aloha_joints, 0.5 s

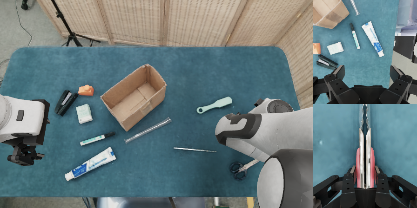R joints -1 22 -16 -147 11 176 -28, 442 -425 21, 12 -12 -99, -69 -72 1, 33. L joints 1 -40 0 -153 0 113 44, 336 254 318, 0 -1 -100, -100 -4 0, 85. Camera 220 -52 854, 37 0 -93, 0 -100 0
[0.017, -0.690, 0.000, -2.663, -0.008, 1.972, 0.767, 1.00, -0.019, 0.377, -0.273, -2.566, 0.195, 3.079, -0.490, 0.38]

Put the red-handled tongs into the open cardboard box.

[0.017, -0.690, 0.000, -2.663, -0.008, 1.972, 0.767, 1.00, 0.196, 0.141, -0.458, -2.511, 0.084, 2.666, -0.187, 0.00]
